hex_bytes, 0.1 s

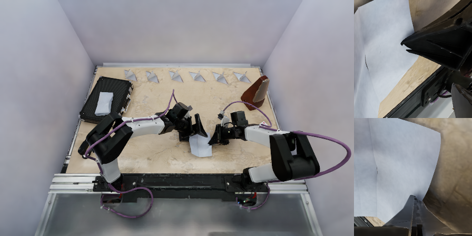R 176 840 308, -67 72 17, 74 67 8, 0. L 107 789 318, 73 68 6, 68 -73 3, 87. Camera 856, 0 88 48, 100 0 0

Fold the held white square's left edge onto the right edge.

800800800800800800FFF80484684B7D780580300F
